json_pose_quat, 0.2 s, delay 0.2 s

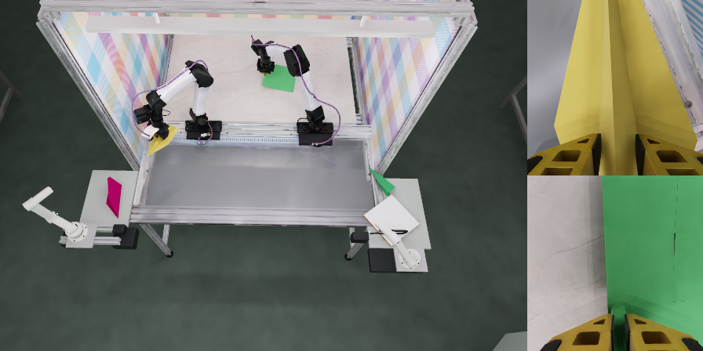R 382 -30 35, 25 -2 -97, -18 -98 -3, 8. L -143 500 124, -20 10 -98, 46 89 -1, 24. Camera -1155 -36 1700, 45 0 -89, 2 -100 0
{"right": {"position": [0.382, -0.030, 0.035], "rotation": [0.004, -0.988, 0.094, -0.126], "gripper": 0.008}, "left": {"position": [-0.143, 0.500, 0.124], "rotation": [0.108, -0.237, -0.965, -0.023], "gripper": 0.024}}

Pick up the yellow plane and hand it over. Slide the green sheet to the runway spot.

{"right": {"position": [0.380, 0.036, 0.042], "rotation": [-0.006, -0.987, 0.044, -0.155], "gripper": 0.000}, "left": {"position": [-0.074, 0.481, 0.123], "rotation": [0.119, -0.228, -0.966, -0.012]}}
